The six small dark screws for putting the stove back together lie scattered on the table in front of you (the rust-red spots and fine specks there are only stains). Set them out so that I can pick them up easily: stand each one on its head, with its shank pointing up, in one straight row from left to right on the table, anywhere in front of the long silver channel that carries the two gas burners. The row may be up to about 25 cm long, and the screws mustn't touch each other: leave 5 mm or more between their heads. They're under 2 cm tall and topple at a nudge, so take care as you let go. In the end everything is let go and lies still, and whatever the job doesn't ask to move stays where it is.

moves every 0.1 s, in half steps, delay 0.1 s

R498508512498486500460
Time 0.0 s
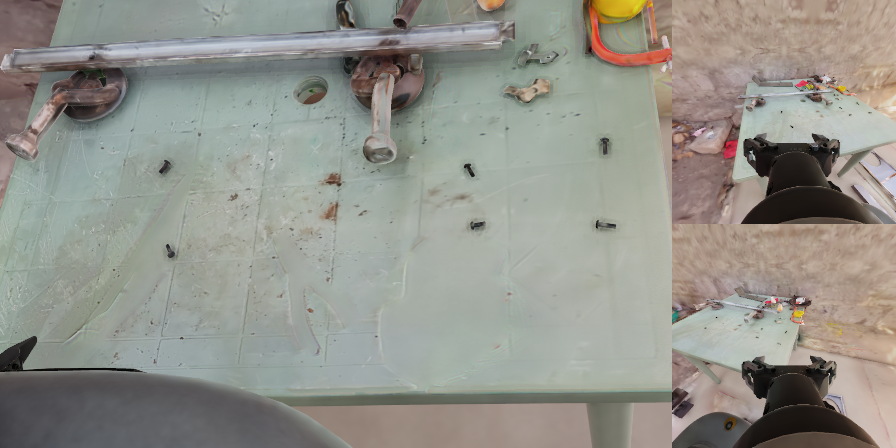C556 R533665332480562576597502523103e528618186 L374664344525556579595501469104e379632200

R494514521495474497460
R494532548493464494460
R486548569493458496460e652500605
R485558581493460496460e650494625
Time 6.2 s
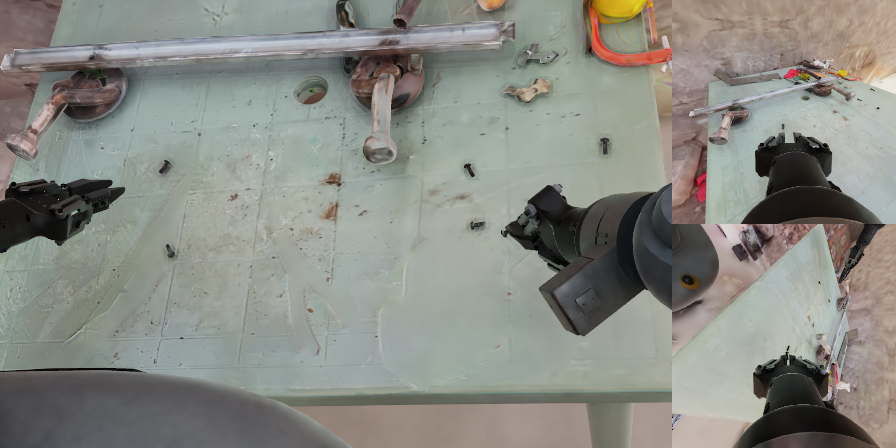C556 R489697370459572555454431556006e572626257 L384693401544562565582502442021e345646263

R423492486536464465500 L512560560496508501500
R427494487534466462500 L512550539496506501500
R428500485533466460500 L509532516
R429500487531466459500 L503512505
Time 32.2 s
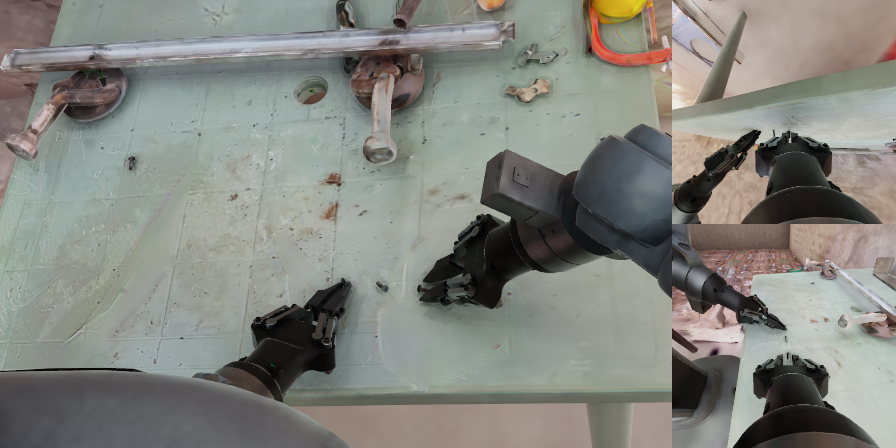C556 R465706362434574514522501598020e566630278 L446705367537550578409502542007e338629303

hold
hold
R504502501502500500495 L500504498
R504500501502500500495 L498506498
R506502499500500500492 L499506496
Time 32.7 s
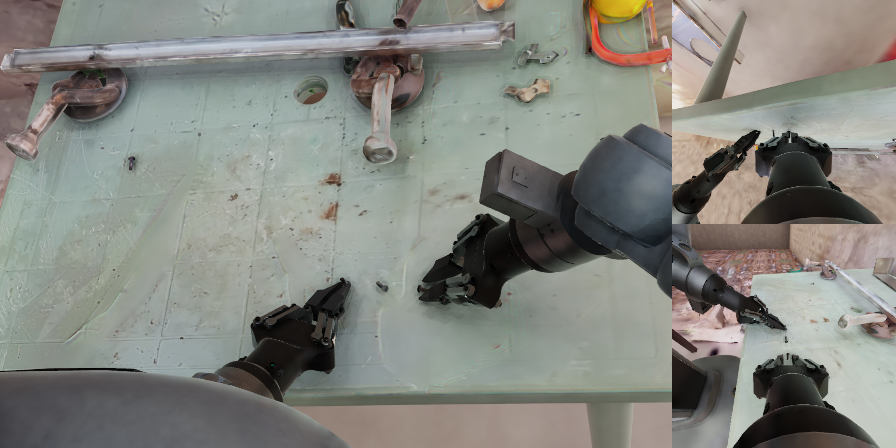C556 R465706362434574514522500598018e566630278 L446705367537550579409501542007e338629303

R502500500500500500493 L502506492
R502500500500500500494 L502508492
R502500500500500500495 L500510492
R502500502500500500495 L502510492
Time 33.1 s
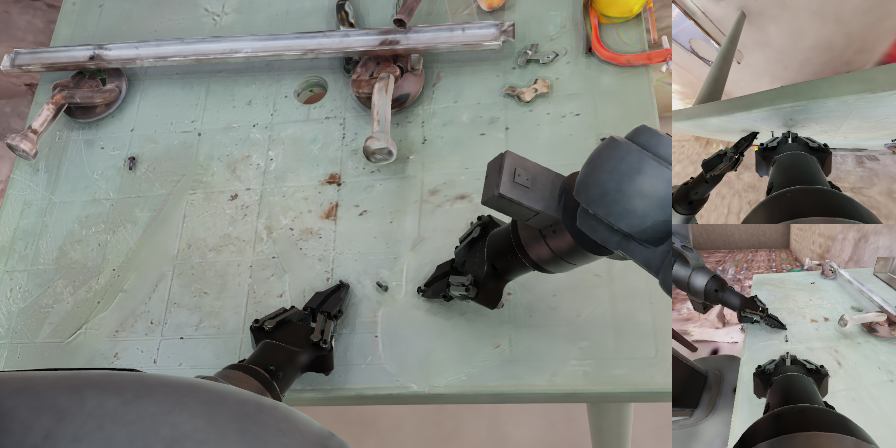C556 R465706362434574514522500598008e566630278 L445706367537549579409501542007e338629302

R502500502500500500495 L502510490
R502500502500500500495 L502512488
R500500500500500500495 L500514488
R500500500500500500495 L500500500500500500500
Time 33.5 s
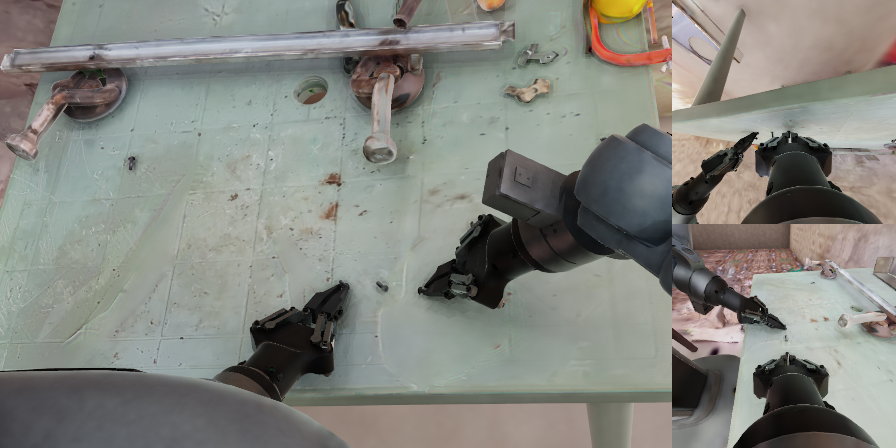C556 R465706362434574514522500598006e566630278 L445706367537548579409502542007e339629302

R500500500500500500506
hold
hold
hold
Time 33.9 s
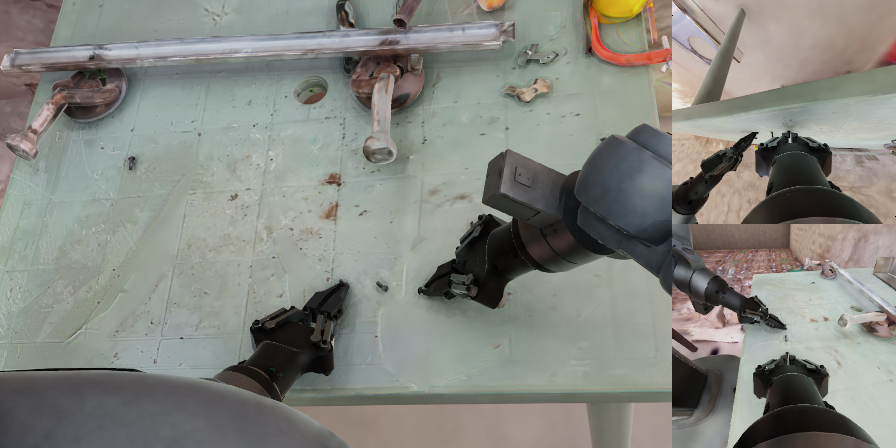C556 R465706362434574514522500598006e566630279 L445706368537548579409502541007e339629302

R500492500506490491500 L500502498500500500514
R500484500514480480500 L500502498500500500514
R498474502522470472500 L500502498500500500510
R492470500527464469500
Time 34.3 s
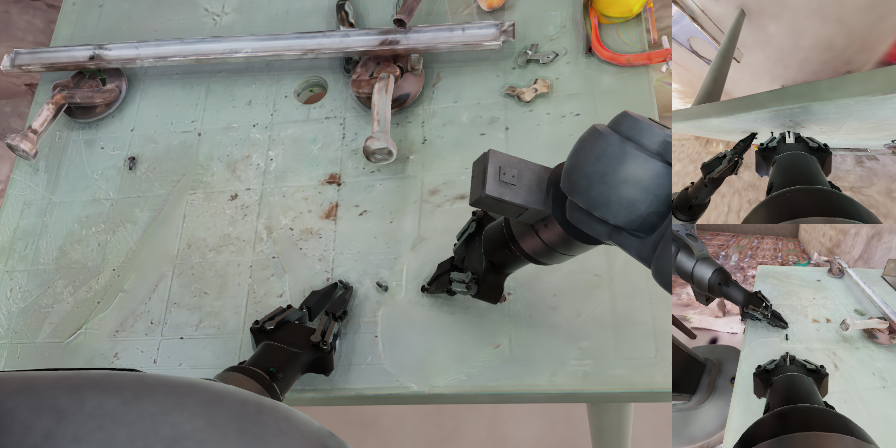C556 R467705362441580513512492599006e567628282 L445706367537548579409502541018e338629302

R488470500529460467500 L497492493
R488474498530458465500 L496482489
R486476497530456465500 L478464489494496501500
R486478497531454468500 L460450496487490501500
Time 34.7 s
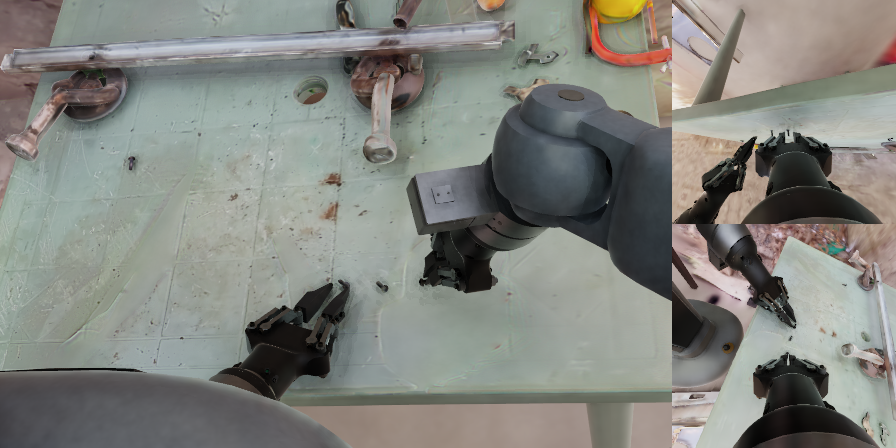C556 R467702362459590517479473594006e567622290 L443705366536550579409501541019e337627301

R486484497531454468500 L442444525487488501500
R488488498531454468500e487490532 L434448544490488500500
R485488495531454470500e487494526 L423462558492488500500
R487492493530454472500 L424470560490490500500
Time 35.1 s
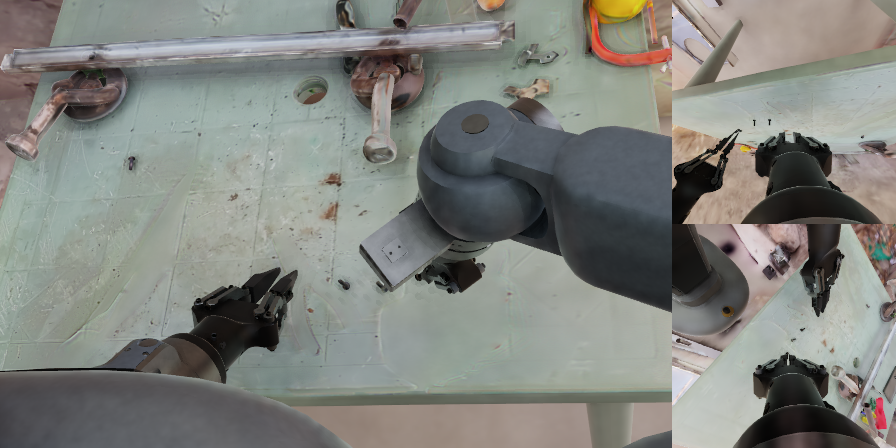C556 R467701362476593528443463574006e565619298 L430697371528558576405503532019e329618300

R487494493530454472500 L421478565491490502500e470460479
R489496494533454470500 L422478570493490503500e476468479
R487500493532454472500 L421492565491488502500
R488502489532454472500 L418492571493488503500
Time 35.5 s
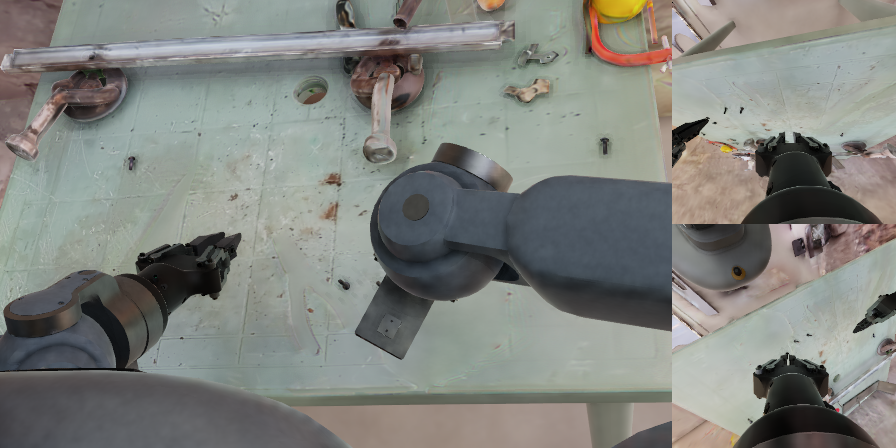C556 R467701363485589543416465541006e564616303 L414694382522564573403504525019e323609296

R491504492534454472500 L420494573493490503500
R490508490534454474500 L417498575493488505500
R491512492534456474500e504504493 L417500577493488505500
R495514493534456474500e507506487 L421502578493488503500
